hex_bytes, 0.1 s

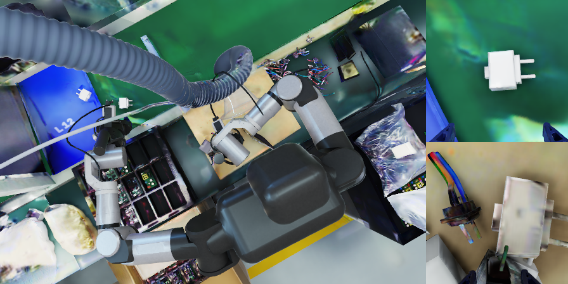R 67 1331 40, -1 99 12, 89 -5 45, 31. L -374 1252 147, -10 77 63, 99 12 0, 59. Camera 1383, 0 100 4, 100 0 0

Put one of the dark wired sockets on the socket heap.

7FA7FE80A7FE80380DFFF7FB7FE7FE8008008006D3
